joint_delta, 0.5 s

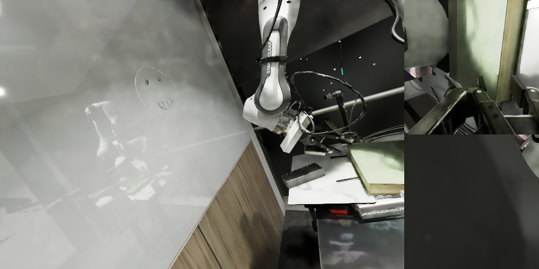R joints -12 11 10 -148 -7 113 88, 225 -22 107, -71 -5 -70, 69 10 -71, 36. Camera 226 604 444, 62 -76 -18, -74 -50 -44

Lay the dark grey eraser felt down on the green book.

R527595572702474343113536
